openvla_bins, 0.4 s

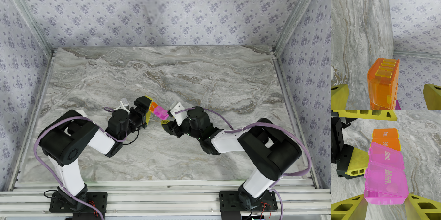R 9 33 989, -70 -27 66, 62 -68 38, 38. L -64 -13 1009, 59 -56 59, 13 -65 -75, 75. Camera 963, -1 -50 -87

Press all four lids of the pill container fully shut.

128 128 128 128 128 128 0 152 143 118 128 128 129 210
